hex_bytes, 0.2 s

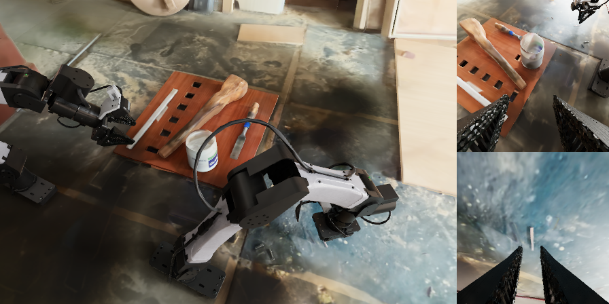R 268 739 270, -1 100 -1, 98 1 21, 30. L -277 569 502, 70 71 11, 15 0 -99, 70. Camera 776, 0 80 60, 100 1 0

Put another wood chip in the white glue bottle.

8008098397FE7FA7E5ACF80080080080080080041E
